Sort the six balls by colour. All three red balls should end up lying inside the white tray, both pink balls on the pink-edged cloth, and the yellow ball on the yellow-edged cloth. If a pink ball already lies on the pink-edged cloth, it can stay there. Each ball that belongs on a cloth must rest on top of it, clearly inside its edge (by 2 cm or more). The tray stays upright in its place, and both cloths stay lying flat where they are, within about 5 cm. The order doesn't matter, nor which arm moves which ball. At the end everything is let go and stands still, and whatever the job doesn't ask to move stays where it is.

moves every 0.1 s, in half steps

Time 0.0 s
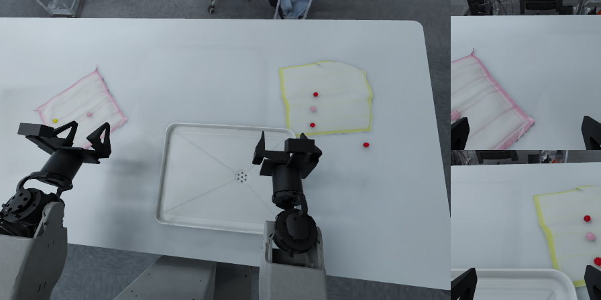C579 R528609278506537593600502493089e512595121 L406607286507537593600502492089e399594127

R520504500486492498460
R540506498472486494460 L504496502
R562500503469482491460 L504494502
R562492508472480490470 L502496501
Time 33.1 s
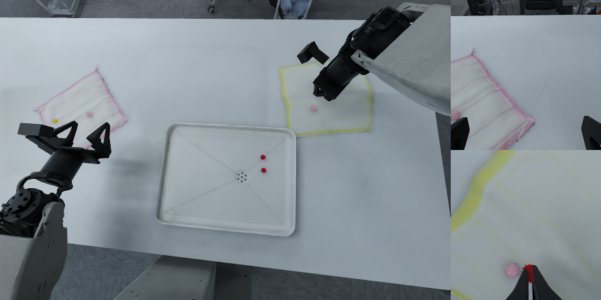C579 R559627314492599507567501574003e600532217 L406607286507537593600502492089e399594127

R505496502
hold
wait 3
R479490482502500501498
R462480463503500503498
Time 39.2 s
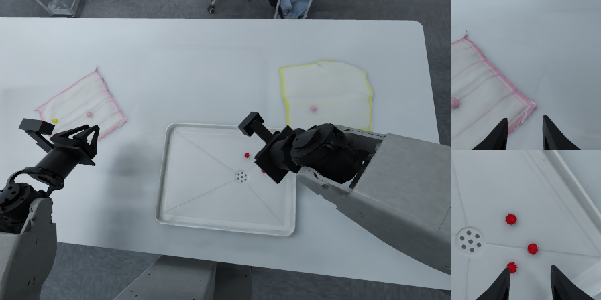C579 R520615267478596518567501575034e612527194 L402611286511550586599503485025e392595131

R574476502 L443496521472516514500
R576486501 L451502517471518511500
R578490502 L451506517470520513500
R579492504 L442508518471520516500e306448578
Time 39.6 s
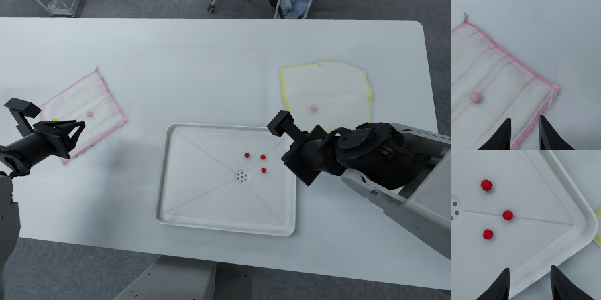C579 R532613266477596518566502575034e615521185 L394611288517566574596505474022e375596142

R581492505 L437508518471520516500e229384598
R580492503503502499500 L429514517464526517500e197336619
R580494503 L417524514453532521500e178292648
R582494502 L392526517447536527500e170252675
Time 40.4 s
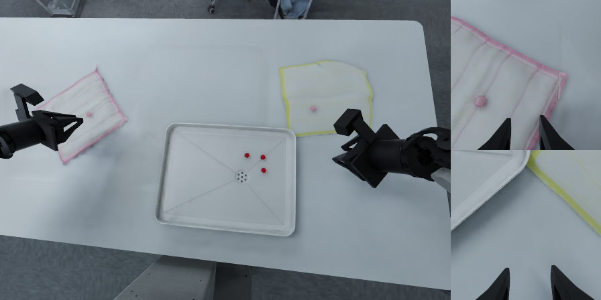C579 R561612266478596519568501574034e619512170 L390613292525577559590504456022e338580159

R501496503 L351514515450528535500e269210675
R494496504 L355510512455522532500e296222659
R523496502 L334512514451526535500e315218665
R523496502 L340506514457522533500e340238648
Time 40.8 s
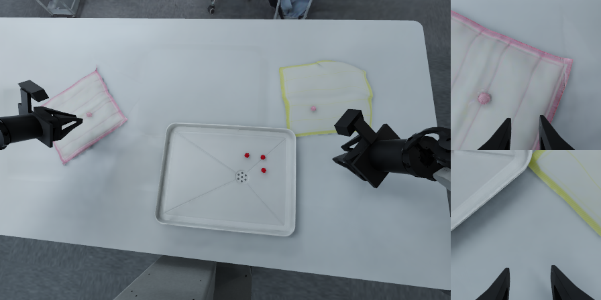C579 R562612266477595519566501575034e619512169 L387616293526584547584504446022e323565171

R518496504 L347500513463516529500e364258630
R510498502 L356494513468510527500e386280609
R532498501 L341496517466516531500e407300605
R532498501 L356492515473514527500e427328586
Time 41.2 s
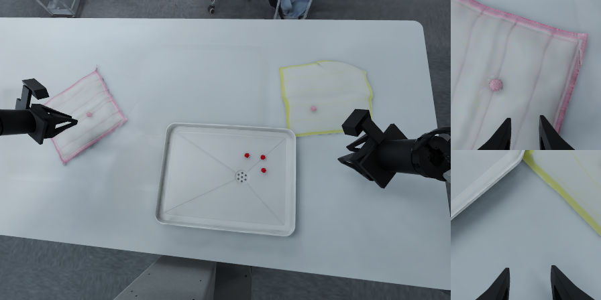C579 R565612266477595519566501575034e619511168 L380619293524590535579503439022e312549182

R554496502 L347490524470520528500e445356579
R567494501 L345492529470526528500e465386574
R581496501502502501500 L343498533469534530500e479416572
R585496501 L344508531466540531500e491438570
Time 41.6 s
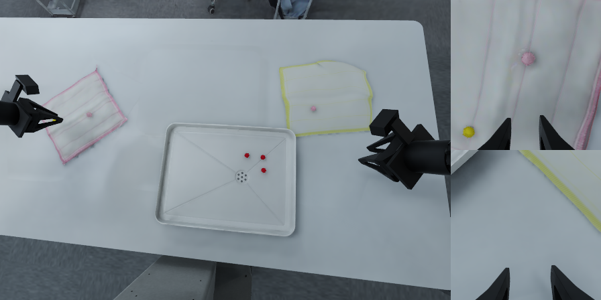C579 R578612265476595519567502575034e619509164 L367620295519595524572503431022e308537190

R575496498 L346514530466542531500e498454569
R550496500 L357510531470538528500e501464562
R540494503 L370514527474530524500e502474554
R536494503 L383518527479524522500e504482545
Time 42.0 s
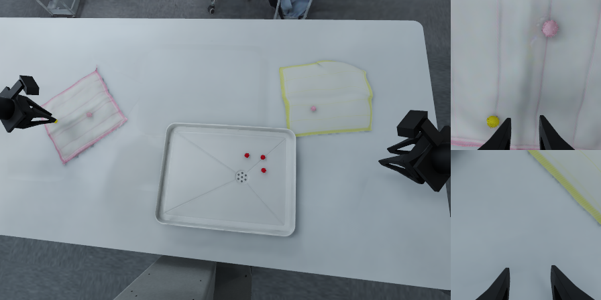C579 R587612264477595519567502574034e619507161 L357623297514598512562501422022e308535196

R536496503 L404518525484518517500e506490536
R531496503 L429516521491512511500e506496527
R526496501 L458510521498506505500
R521496503 L487506514
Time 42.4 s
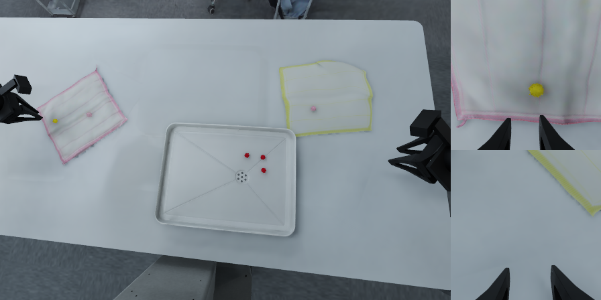C579 R592612265477595519567502574034e619507161 L343626300507600506557501418022e309534200

R519496502 L507512503
R519496502 L509518500
R519494502 L507518499
R519496502 L503514499
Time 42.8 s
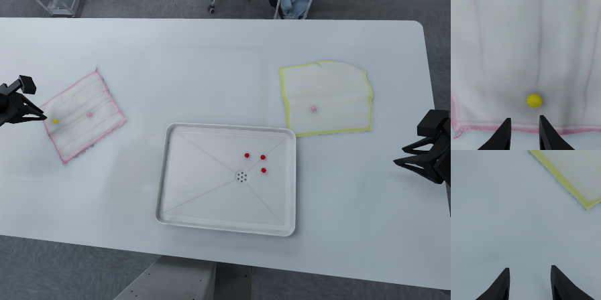C579 R595612264477595519567502574034e619507160 L345628301509599506557500418022e309535200

R513496501 L501510498
R505496502 L501506498
R504496502 L501504498
R503496503 L501504498
R503496503 L499504497
R504496502
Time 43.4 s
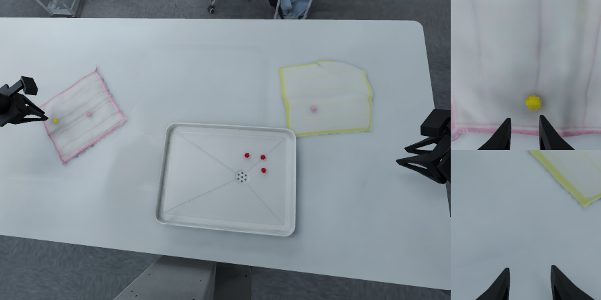C579 R596611264477595519567501574034e619506160 L345629301509599506557500418022e310536201

hold
hold
hold
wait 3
L502514495
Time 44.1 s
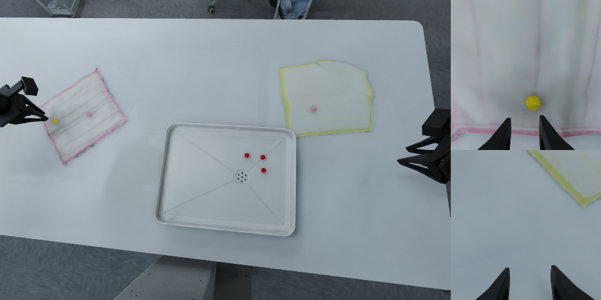C579 R596611265477595519567501574034e619506160 L345629300508599506556501417022e310536200

L504524491
L506528485
L506522487
L504516495
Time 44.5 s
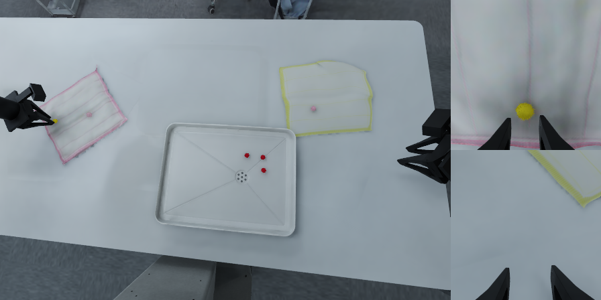C579 R596611265477595519567501574034e619506160 L345634298508599506556501417022e310538200

L502512501
L504514502
L504514502
L503510499
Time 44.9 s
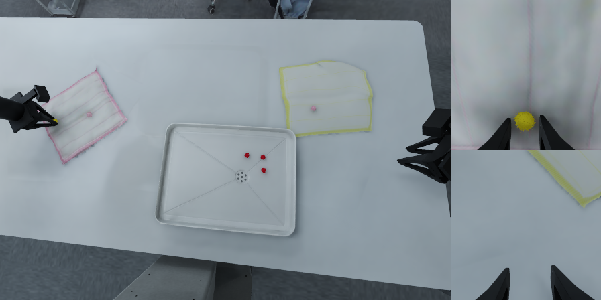C579 R596611265477595519567501574034e619506160 L346636299508599506556500417022e311539200

L502508501
L502508501
L502506501
L501506498
L501506498
L501506498
L501506498
L501506498
L501506498
L501504498
L501506498
L501504498
L501504498
L501504498
L501506498
L501506498499498502478
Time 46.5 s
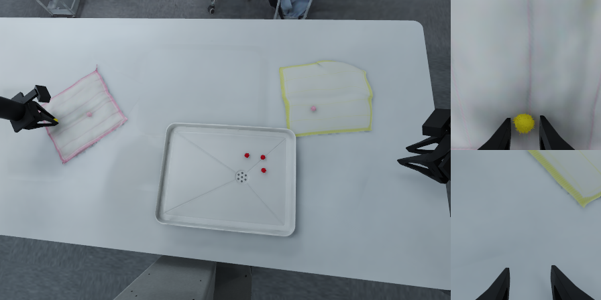C579 R596611265477595520567501574034e619506160 L346636299509599506557500418016e311539200

L501506498499498502478
L502506496500500500490
L502504495498500499495
L502504495498500499495
L502504495498500499495
L505490494
L507474494
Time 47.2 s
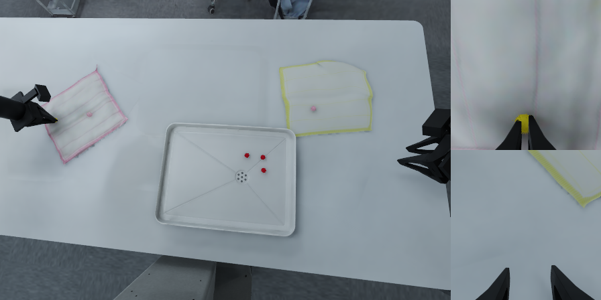C579 R596611265477595520567501574034e619506160 L346636299508599507557501418005e311539201

L515450496
L529430504
L515446506
L501468513
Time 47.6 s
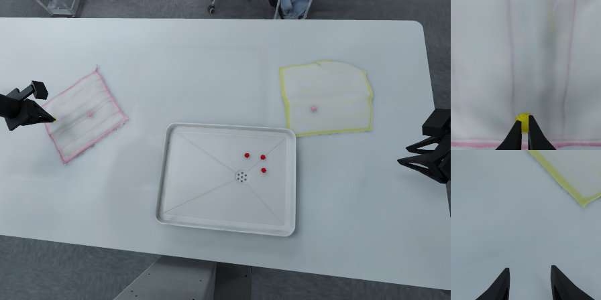C579 R596611265477595520567501574034e619506160 L352629298509599506556500417005e310537200

L495486506
L495490502
L495490502
L497490503
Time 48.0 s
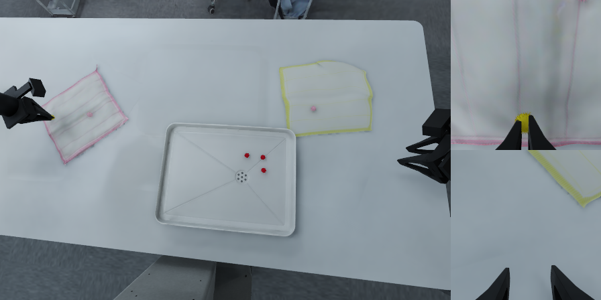C579 R596611265477595520567501574034e619506160 L351628299509599506556500417005e310537201

L497492503
L499494502
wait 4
L527482503
L554466506502500496495
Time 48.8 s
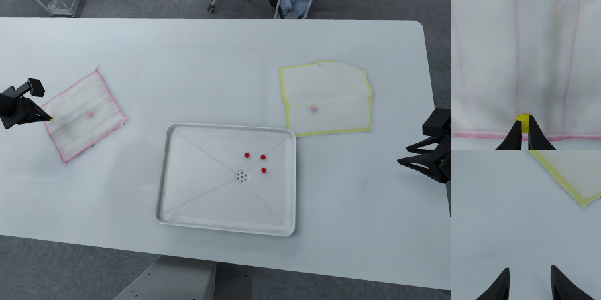C579 R596611265477595520567501574034e619506160 L352627298508600505557500418005e310537201

L575462514505502494495
L577470514505502494495
L576482512504502495495
L581488510504502495495
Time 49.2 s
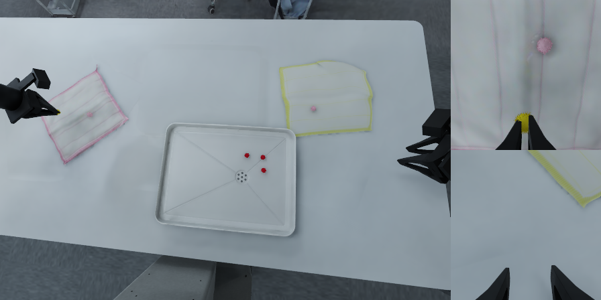C579 R596611265477595520567501574034e619506160 L364621300511599507557500418005e311538203

L583492511504500495495
L585486516504500495495e503446567
L594478529509498495495e508444576
L611476532510498493495e515444585
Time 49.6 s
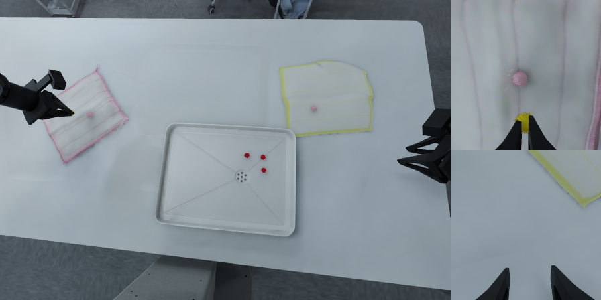C579 R596611265477595520567501574034e619506160 L375622301514599508556499417005e312536209

L624478531510498493495e522448593
L637484526508500492495e530454601
L647482528508500492495e537460604
L659482531510500493495e544468607
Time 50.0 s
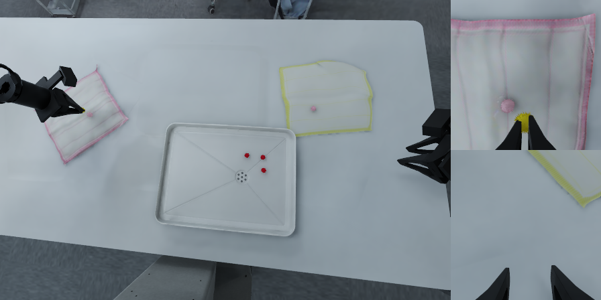C579 R596611265477595520567501574034e619506160 L383622302516598510557499418005e313533214

L663482531510500493495e551476608
L663482531510500493495e554484605
L658482529508502492495e557492598
L650480527508504492495e559502590
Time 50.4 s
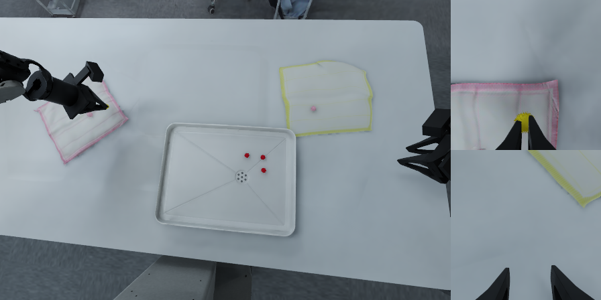C579 R596611265477595520567501574034e619506160 L401623305519597513559499419005e319532226

L634480524508504492495e555510573
L606486518507504494495
L585496511504502495495
L576502507502500495495
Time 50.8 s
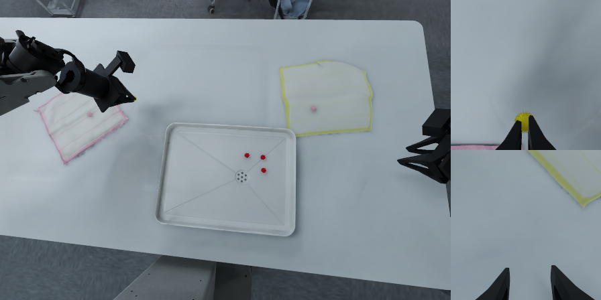C579 R596611265477595520567501574034e619506160 L426619309524596517557500418005e330535238

L576504507
L580502507503502497495e543510541
L587500506504504495495
L585494511505502494495
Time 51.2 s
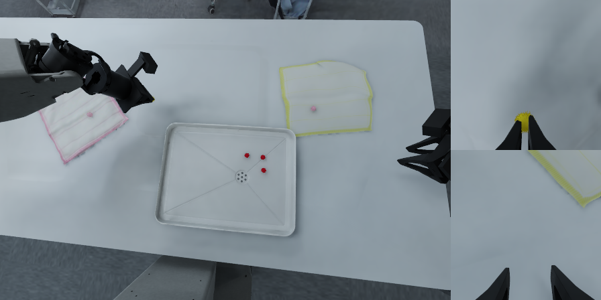C579 R596611265477595520567501574034e619506160 L440620309525595518557500418005e338538245

L581496514505500494495
L582498512503502493495e551508538
L583504504e552502541
L583500506503502497495
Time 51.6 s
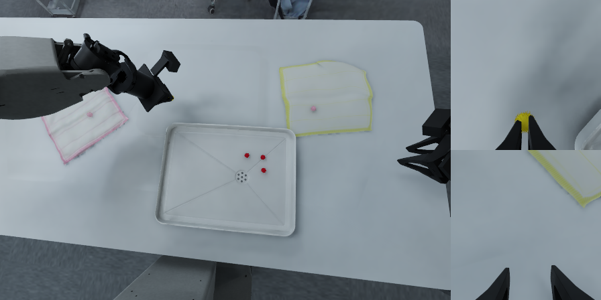C579 R596611265477595520567501574034e619506160 L454622311528594518557499418005e347541251

L586488518507500494495
L585492511505500494495
L582500508504500495495e556504531
L583504504502502495495e558502532
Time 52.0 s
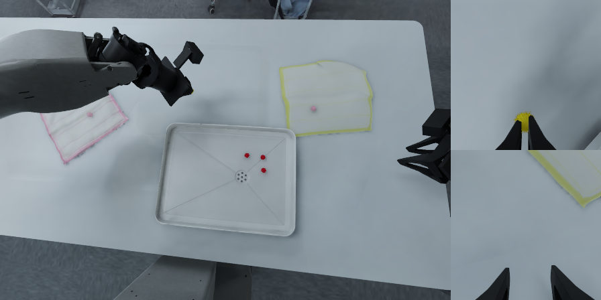C579 R596611265477595520567501574034e619506160 L469621313531593521558500418005e357543257

L583500506502502495495
L585490516505500494495
L584494513505500494495
L583498506504502495495e562504523
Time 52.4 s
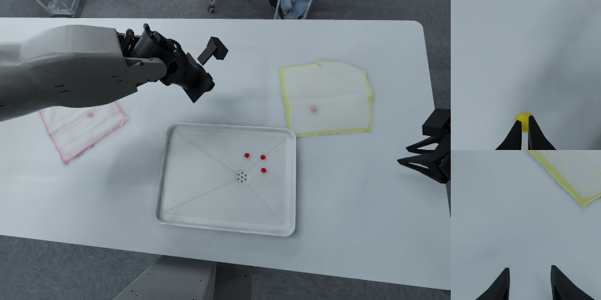C579 R596611265477595520567501574034e619506160 L482620316533591524558500418005e367545261

L582502502502502495495e565502522
L583500504502502495495
L582494512505500494495
L582494512505500494495
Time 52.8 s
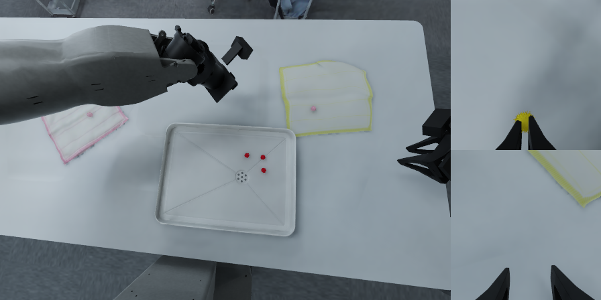C579 R596611265477595520567501574034e619506160 L496621317536590525557500418005e379546264

L584496509504500495495
L583498506504500495495
L586498503504502495495
L585498505502502495495
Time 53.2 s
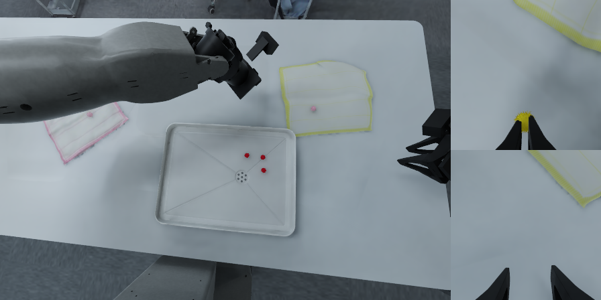C579 R596611265477595520567501574034e619506160 L513620320539588527557500418005e393548266

L584496507505500494495
L583496506505500494495
L583498504502502495495
L583498506504502495495
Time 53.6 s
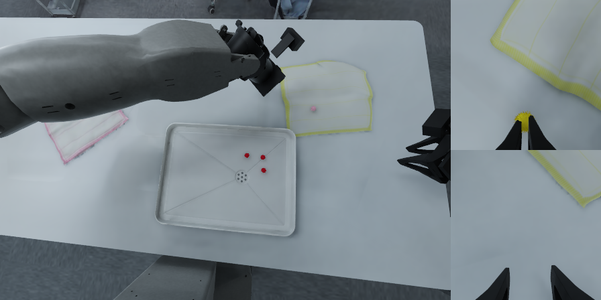C579 R596611265477595520567501574034e619506160 L527620322542586529557500418005e407549267

L584498507504500495495
L586498503504500495495
L584500502504500495495
L581512501505502494495
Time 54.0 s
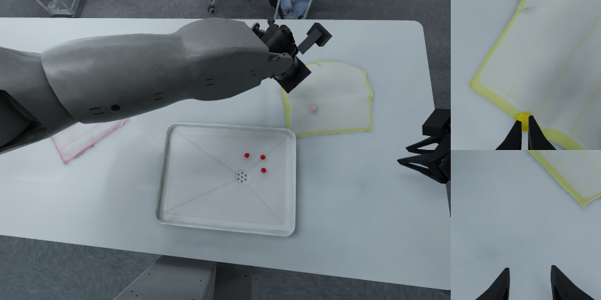C579 R596611265477595520567501574034e619506160 L542620324544584531558500418005e421550265

L575526503504502495495
L563532502503500497495e576522468
L543520497e549522474
L528526491
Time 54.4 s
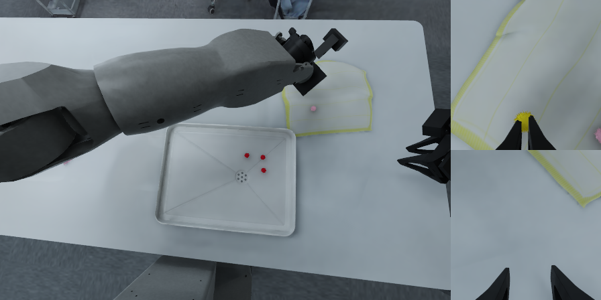C579 R596611265477595520567501574034e619506160 L553625324546583532557500418005e434552260

L521532492
L511532505
L508526506
L510522498e518520479
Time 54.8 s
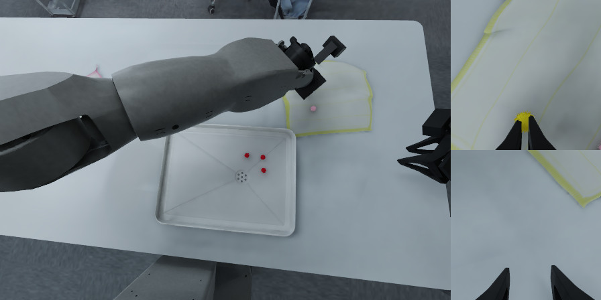C579 R596611265477595520567501574034e619506160 L554631326546583533558501418005e438554258

L505514498e510520483
L509514489
L508516488
L507512494
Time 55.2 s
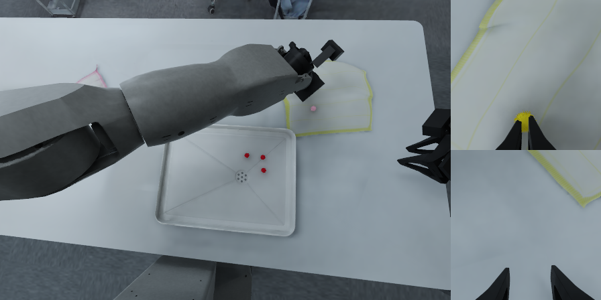C579 R596611265477595520567501574034e619506160 L555633325546583532558500418005e439556256

L503514499
L503514499
L505508498
L506502496
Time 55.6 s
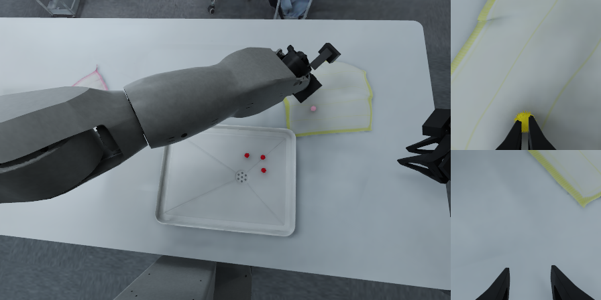C579 R596611265477595520567501574034e619506160 L554635325546583532558500418005e440557255

L506500496
L505500498
L504500500
L505500498
L505500498
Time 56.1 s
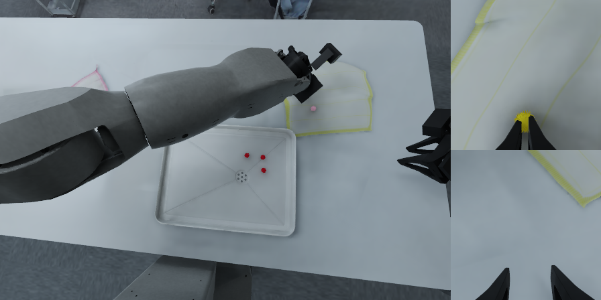C579 R596611265477595520567501574034e619506160 L555635325546583533558500418005e441557255

hold
hold
hold
hold
L498500499500500500529
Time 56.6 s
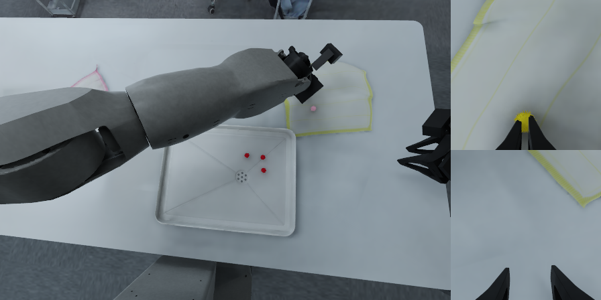C579 R596611265477595520567501574034e619506160 L555635325546583533558500418008e441557255

L500500500500500500529
L500500500500500500522
L500500500500500500505
hold
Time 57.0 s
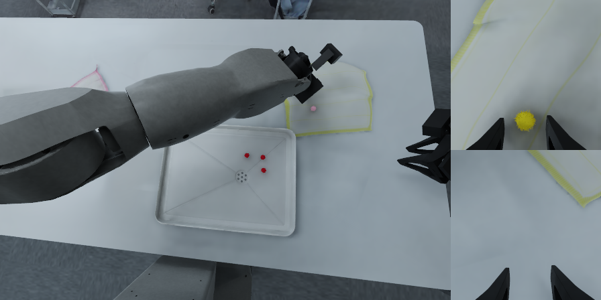C579 R596611265477595520567501574034e619506160 L555635325546583533558500418033e441557255

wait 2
L500484500
L499470497
L505448483
L507434475
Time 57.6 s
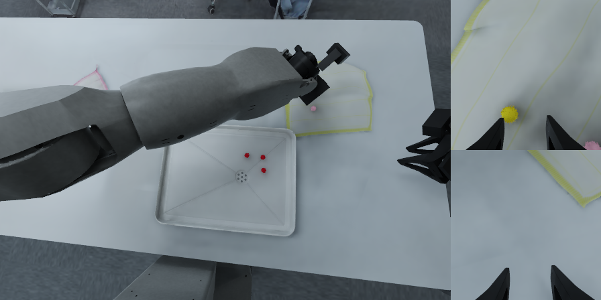C579 R596611265477595520567501574034e619506160 L557629321546583532557500418033e438556256

L504454486
L499484497
L493500506
L494502504
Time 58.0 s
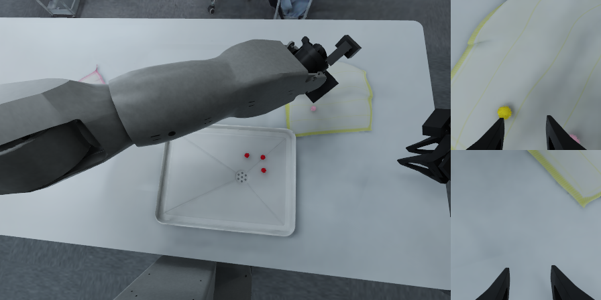C579 R596611265477595520567501574034e619506160 L558624320547582533557500418033e436556257

L495502502
L495502502
hold
hold
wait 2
